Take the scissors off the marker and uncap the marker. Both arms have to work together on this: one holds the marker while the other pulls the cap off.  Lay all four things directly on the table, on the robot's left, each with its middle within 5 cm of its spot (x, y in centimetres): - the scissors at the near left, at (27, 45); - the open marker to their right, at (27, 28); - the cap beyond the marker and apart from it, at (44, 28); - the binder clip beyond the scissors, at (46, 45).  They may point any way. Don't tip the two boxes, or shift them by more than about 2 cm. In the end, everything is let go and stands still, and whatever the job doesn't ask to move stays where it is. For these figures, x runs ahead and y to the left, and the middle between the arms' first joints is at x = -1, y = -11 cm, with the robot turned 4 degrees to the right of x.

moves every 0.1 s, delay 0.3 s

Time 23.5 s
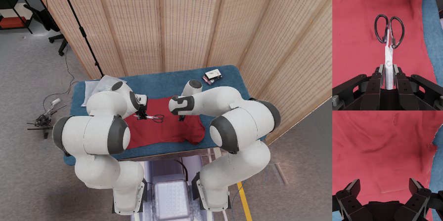C559 R522761395482598501493500400085e559624311 L463758390534594498498499400015e444622301

R535501502500495500500 L468503487500493499490
R534500501500495500500 L467503487500493499490
R535500501500495501500 L467502487500493499490
R535500501500495501500 L468502487500494499490
R535501501500496500500 L467503486500494500490
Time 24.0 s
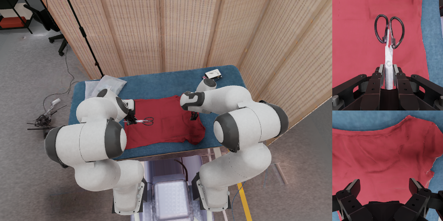C559 R540761397481598500501500400085e563623310 L447759382536593502511498401015e442622296

R534501502500496500500 L467503487500493500490
R534501502499495500500 L467502487500493500490
R535501503499495501500 L467503486500494499490
R536501503500495501500 L467503486500494499490
R535502502500495500500 L468503487500493499490
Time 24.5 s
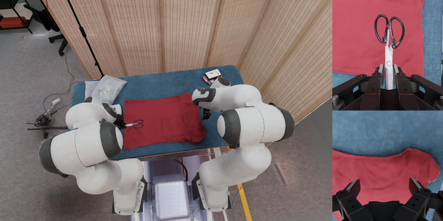C559 R558761398481598498509500400085e567623311 L430761375536593507524498403015e440621292

R534502501500495500500 L467503487500493500490
R534501503499495500500 L468503487500494500490
R535501503499495501500 L467504486499494499490
R536501502499495500500 L467504487499493499490
R535501502500495500500 L466503488500493499490
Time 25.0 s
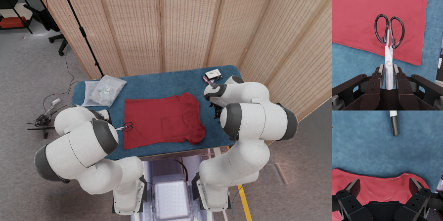C559 R577762400480598497517500402085e570624314 L414762368536593512537498407015e437622291

R534501502500496500500 L467503488500494499490
R533504502500496501500 L467503486500494499490
R533506502499496501500 L466504487499493499490
R529508502499497501500 L467503487500493499490
R526508503500497500500 L468504487500494499490
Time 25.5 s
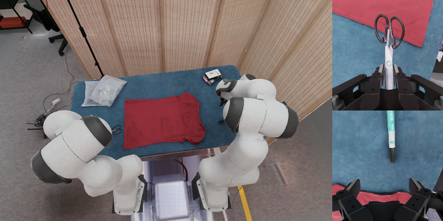C559 R595762402480598495525500403085e573626319 L397764361535592517548497413015e433622292

R522509503 L467503488500494499490
R520510502 L467503488500493499490
R517510502500499501500 L467503488500493499490
R515510502 L467504488500493499490
R513510501 L469507489500494499490
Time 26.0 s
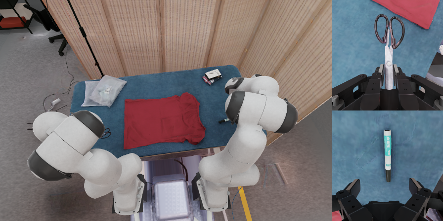C559 R609766403481598493529499404085e577629326 L380766353534592521559497420015e428623296

R512509501 L469509490501494499490
R510509502 L475514491501495499490
R509508502 L478515492500496499490
R508508502 L484517494
R508508501 L486518496500498500490
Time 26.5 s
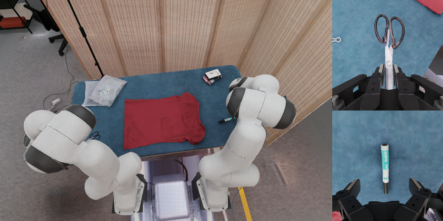C559 R616771403480598493530499405085e579633332 L365769346532591526569496427015e420625302

R504505501 L489518497
R501502501 L492518498
L494515500
L495513500
L496508499
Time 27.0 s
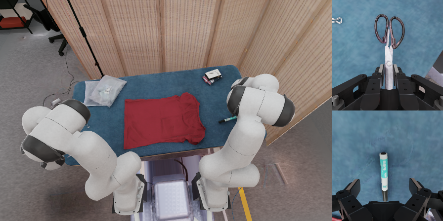C559 R620774404480598493530499405085e581635335 L358778343532591527572495430015e413630311

L497507500
L498507500
L498509500
L498506500
L497505500
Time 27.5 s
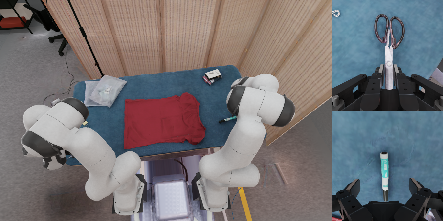C559 R620774404480598493530499405085e581635335 L356783343532591527572496430015e409633315

L497506500
L498508499
L499505500
hold
hold
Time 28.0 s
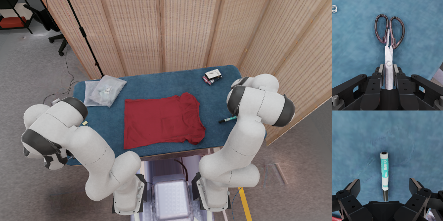C559 R620774404480598493530500405085e581635335 L356786342532591527572496430015e407635317

hold
R498508500500499500460 L499499500501499500528
R496515499500499500460 L499499500501499500528
R495520499500500500460 L500499500500500500527
R496519499500500500467 L501500500500500500518
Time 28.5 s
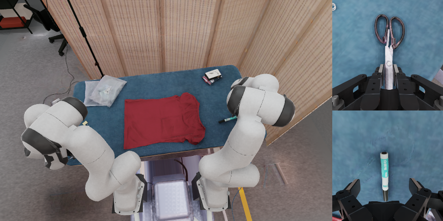C559 R620774404480598493530500405083e581635335 L356787342532591527572496430015e406635317

R497514500500500500475 L501490500500500500510
R498514500500500500484 L500480499
R498512500500500500493 L500472499
R499509500 L501475499
R500505500 L501482498
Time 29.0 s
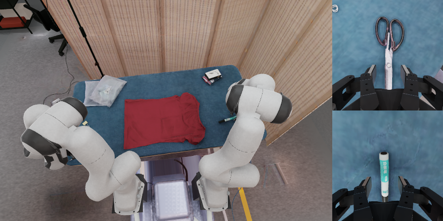C559 R617782403480598493531500405043e582638339 L355785343531591528572496431043e407634316

R500504500 L501486499
R500504500 L500491499
R499504500 L500492499
R499504501 L500493499
R499504500 L501491499
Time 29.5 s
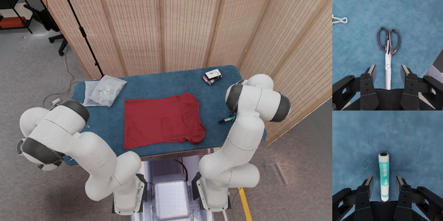C559 R617786403480598493531500405040e582639341 L355774343531591528572497431043e413629309

R500505500 L501491499
R500504500 L501493499
R500503501 L500495500
R500503501 L500498500
R500504501
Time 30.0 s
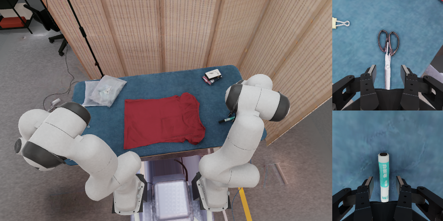C559 R616787403480598493531500405040e582640342 L355770343531591528572497431043e416628306

R500504500500500500460
R501503500500500500460
R501501501500500500463
R501500501500500500471
R500500501500500500480
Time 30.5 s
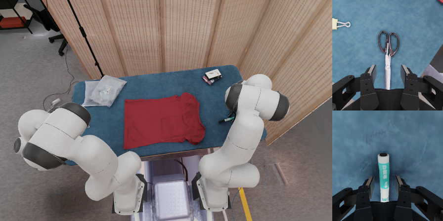C559 R616788403480598493531500405033e582640343 L355769343531591528572497431043e416627305

R500501501500500500483
R500501500500500500483
R500491500500500500483 L505498502499501500540
R500481500 L510497505499502500540
R498467500 L516495508500503501538
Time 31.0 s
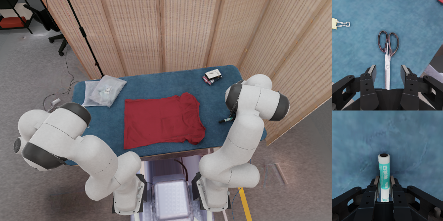C559 R616788403480598493531500405017e582640342 L355769343531591528572496431043e416627305

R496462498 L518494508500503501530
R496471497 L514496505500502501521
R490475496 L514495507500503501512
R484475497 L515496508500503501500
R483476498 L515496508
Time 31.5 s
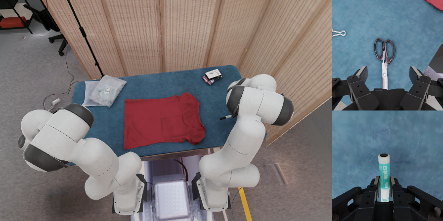C559 R615776403479598494531501405017e580635335 L361768346532591525569496428076e420626303

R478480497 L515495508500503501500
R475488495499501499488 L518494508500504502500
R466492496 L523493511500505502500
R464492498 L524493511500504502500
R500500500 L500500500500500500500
